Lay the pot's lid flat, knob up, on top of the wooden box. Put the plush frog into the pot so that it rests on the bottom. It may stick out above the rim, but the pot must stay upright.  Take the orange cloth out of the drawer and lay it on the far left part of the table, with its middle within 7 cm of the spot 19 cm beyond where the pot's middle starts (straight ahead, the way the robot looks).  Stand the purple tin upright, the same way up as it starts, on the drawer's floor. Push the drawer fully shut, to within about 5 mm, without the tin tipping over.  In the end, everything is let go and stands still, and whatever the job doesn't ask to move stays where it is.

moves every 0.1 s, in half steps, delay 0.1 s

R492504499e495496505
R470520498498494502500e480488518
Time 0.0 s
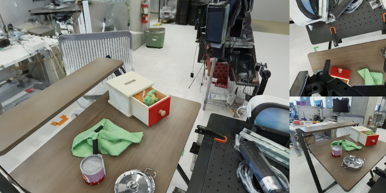C534 R542540346517598513438521424088e640457291

R438542496495488505500e455478539
R402570492491482507500e424468561
R373602484487476506500e389462581
R354632476483472508500e357462597
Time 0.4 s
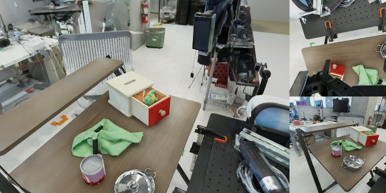C534 R534546345513598514442519421088e635455295

R341658464481470508500e328472603
R341676454481470508500e306486600
R348688444481472506500e293506591
R363694438483474506500e289526578
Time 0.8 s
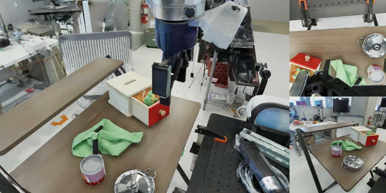C534 R514568339506599509453510412088e615451307

R381694437485476506500e297544561
R403682441487478504500e315556545
R426662448491480505500e339560530
R444630461494484503500e373556516
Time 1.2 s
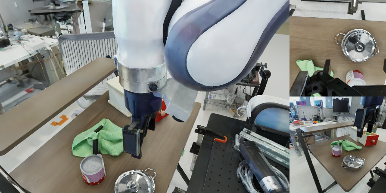C534 R499596329502600502464503407088e589455316

R459588477496490503500e412542507
R471544492498494502500e451526502
R476514501
R481496506
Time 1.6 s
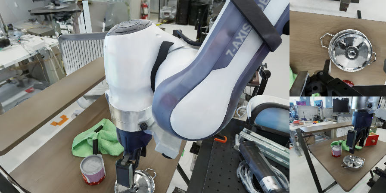C534 R495611324501600500468501405088e575461318

R485490504
R490492503
R492494503
R494494501
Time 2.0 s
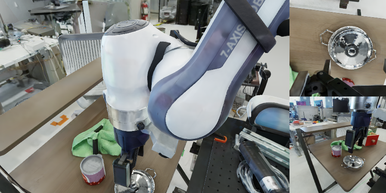C534 R493611325501600500469500405088e574462318

R498496502
hold
hold
hold
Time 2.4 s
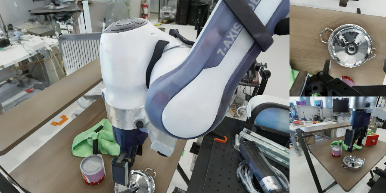C534 R493610325500600500469500405088e574462317

R500516498500500500460
R500532498500500500460
R498554500500500500460
R496574499500500500463
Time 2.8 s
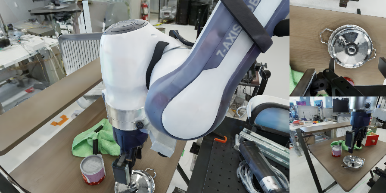C534 R493611325500600500469500405070e573463317

R494578499500500500473
R494576501502500500483
R492560501502500502494
R492544501
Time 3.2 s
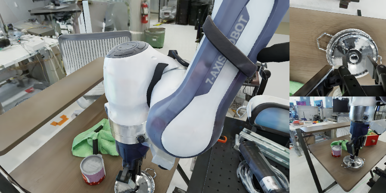C534 R494621324501600499469500405037e567467318

R492528501
R492516503
R492508503
R492506501
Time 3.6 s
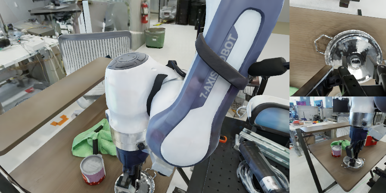C534 R493624324501600499469500405038e564469319

R494506501
R496506501
R496508501502500500461
R498508500502500500461
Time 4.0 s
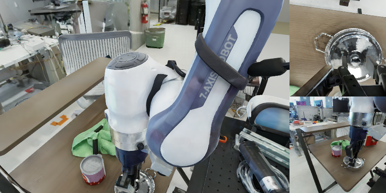C534 R493624325500600500470500405037e564469319

R498506500500502500465
R498502500500502500475
R500500500500502500482
R500500500500500500483
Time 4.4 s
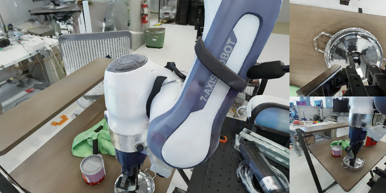C534 R493625325500600500469500405017e563470319

R500484500500500500483
R500466500
R500442516500496500490
R502420531500490500490
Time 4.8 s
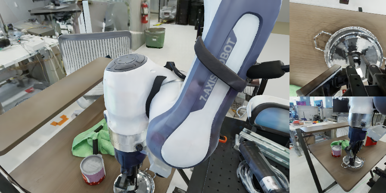C534 R492624325499600500469500405017e564469319

R505416555498482498490
R509420574499474496490
R512430584499470496490
R511440586497466496490
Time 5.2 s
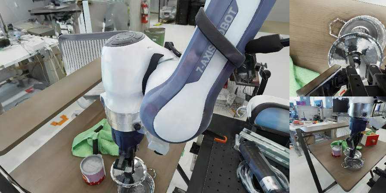C534 R490616333498600501476501403017e568466321

R510448582497466496490
R506450579497464496490
R504448577497464496490
R503448575495464495490
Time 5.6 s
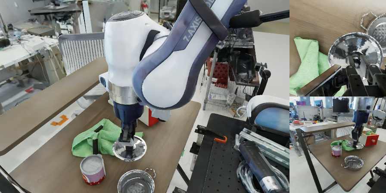C534 R490611348499600502490502401017e572464325

R503446575495466495490
R503446575494466497490
R501448573494466497490
R501448573494466497490
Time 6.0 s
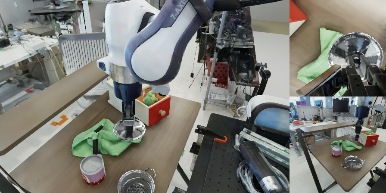C534 R489605362499600503505503400017e573464329

R499452572492466497490
R497454572492464497490
R495460574492464497490
R492468576492464499490
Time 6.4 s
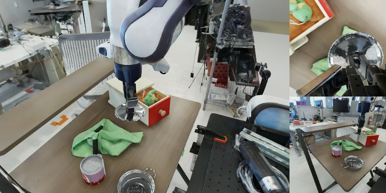C534 R489600376500600504521504402017e575465333

R490476575492466499490
R488482577490466499490
R486484577490466499490
R484486579490464499490
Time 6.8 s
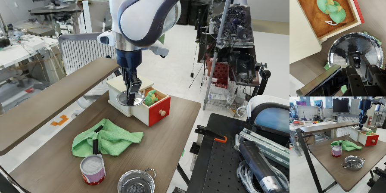C534 R489596390500600504535504407017e575466337

R482488580490464499490
R482492580490464499490
R482494580490466499490
R480496582490466501490
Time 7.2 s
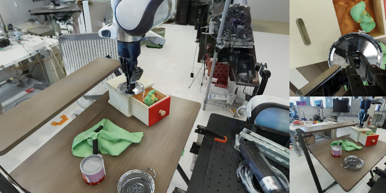C534 R488595404501600504549503413017e573470343

R479496584490466501490
R479496584492464501490
R480498582492464501490
R480500576492466501490
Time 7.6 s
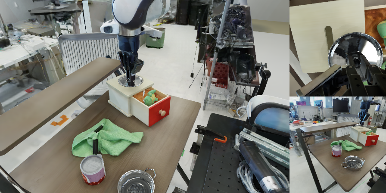C534 R487595418500600504562502421017e571476350

R481498554492472501490
R483508540492478499490
R484514528492480499490
R485514520492482499490
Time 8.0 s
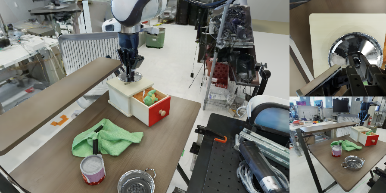C534 R486597428500600503570502428017e569482355

R488516513494486501490
R491514507494490501490
R494512503494492501490
R494510501494492501490
